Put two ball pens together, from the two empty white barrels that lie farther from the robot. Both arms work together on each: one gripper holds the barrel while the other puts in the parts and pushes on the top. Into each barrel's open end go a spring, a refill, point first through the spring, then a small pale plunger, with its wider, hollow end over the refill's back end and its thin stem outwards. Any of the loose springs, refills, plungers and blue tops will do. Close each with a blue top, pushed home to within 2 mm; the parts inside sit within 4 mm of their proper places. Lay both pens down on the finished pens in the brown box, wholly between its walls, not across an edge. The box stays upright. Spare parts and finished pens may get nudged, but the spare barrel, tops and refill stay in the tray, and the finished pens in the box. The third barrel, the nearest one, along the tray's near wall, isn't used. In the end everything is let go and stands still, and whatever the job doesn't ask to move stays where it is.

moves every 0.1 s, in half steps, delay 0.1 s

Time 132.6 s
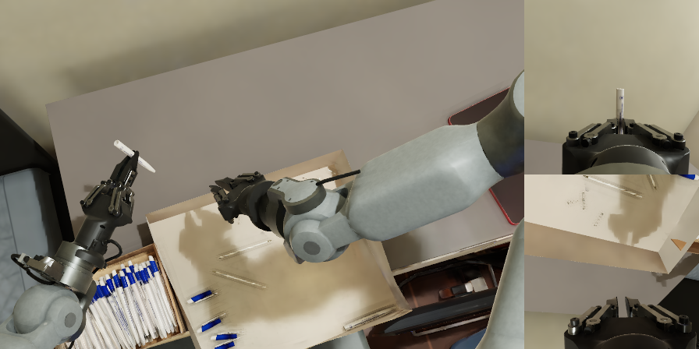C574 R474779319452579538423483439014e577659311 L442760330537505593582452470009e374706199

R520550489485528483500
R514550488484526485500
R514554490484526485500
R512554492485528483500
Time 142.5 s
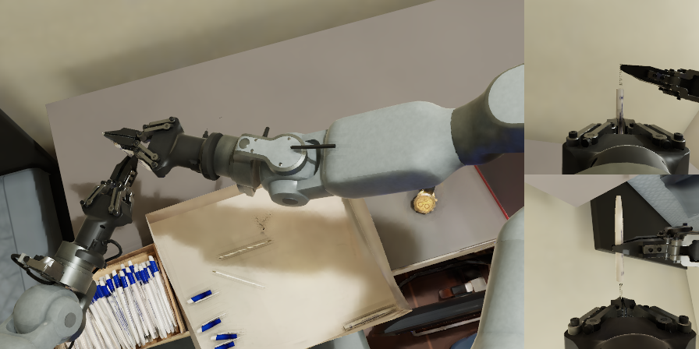C574 R431745332406524526471491405004e577671311 L442760330537505593582452470009e374706199

R510518502
R509518497
R509516497
R508514499
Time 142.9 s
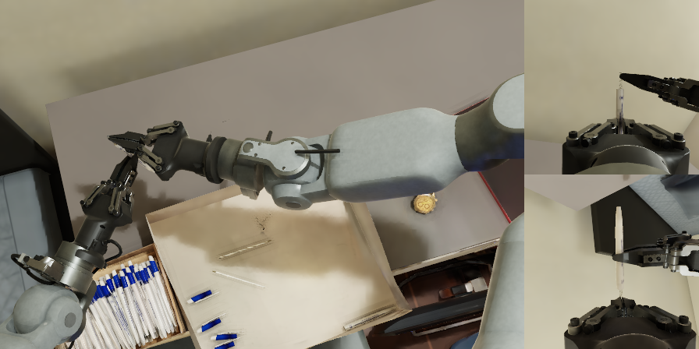C574 R433748331407524526471490405004e579675310 L442760330537505593582452470009e374706199

R506510501e511516494
R504506501e509514495
R504504503
hold
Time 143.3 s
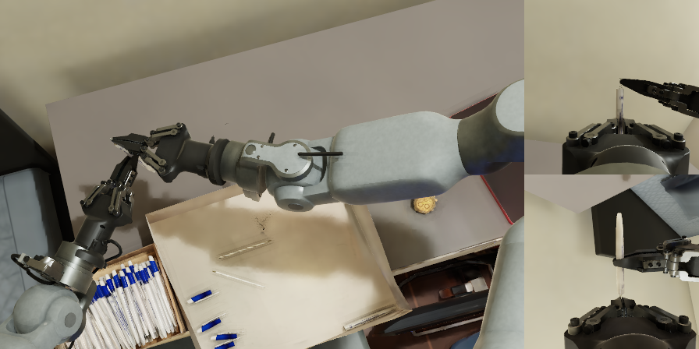C574 R433749331407524527470490405004e580676310 L442760330537505593582452470009e374706199

hold
R500502500500500500514
R500502500500500500510
R500500500500500500507
hold
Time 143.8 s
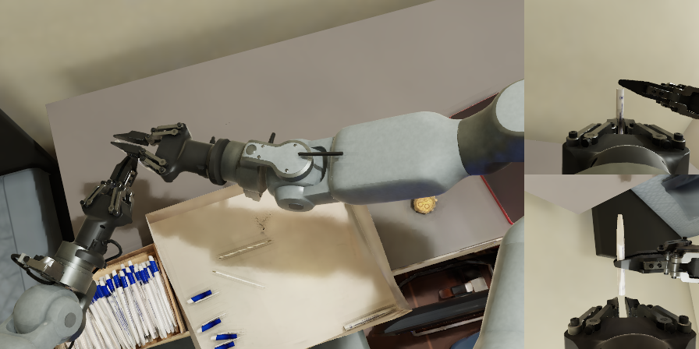C574 R434749332407524527470490405013e580676310 L442760330537505593582452470009e374706199

hold
hold
R511488498
R521478494
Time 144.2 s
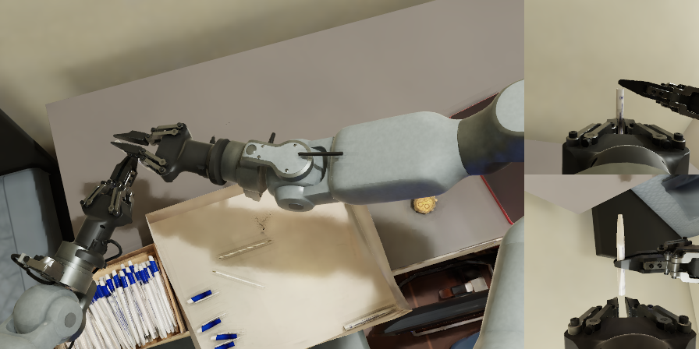C574 R434749331407524527470490405013e582675309 L442760330537505593582452470009e374706199

R543474487
R558476480501498496500
R566498473500492486500
R564512469502488478500
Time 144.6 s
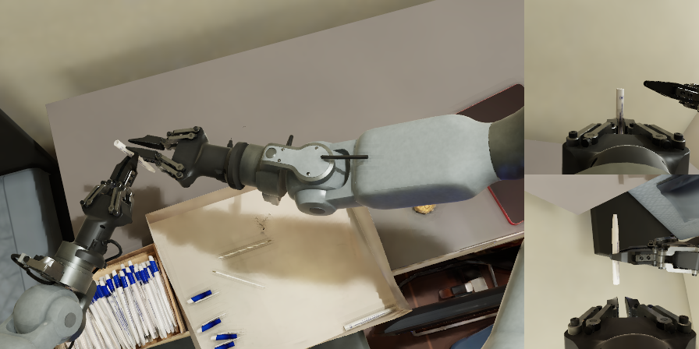C574 R444746326407528523473491404013e590671306 L442760330537505593582452470009e374706199

R551514474503490480500
R545520473503488480500e536480480
R547532465502486478500e529482483
R541528475501490482500
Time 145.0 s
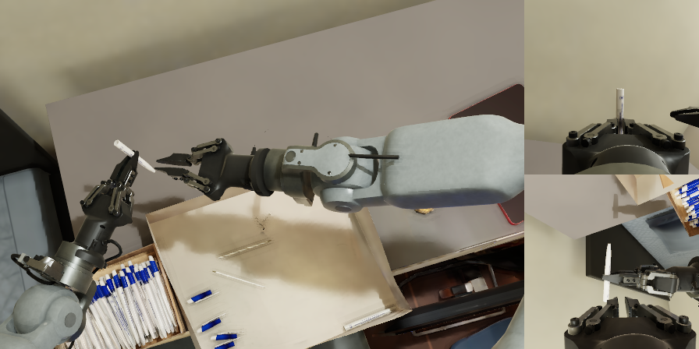C574 R454752319411543515482497402013e597665302 L442760330537505593582452470009e374706199

R539534472501488480500
R542542467502486476500
R535536472503488480500
R533538471503488480500
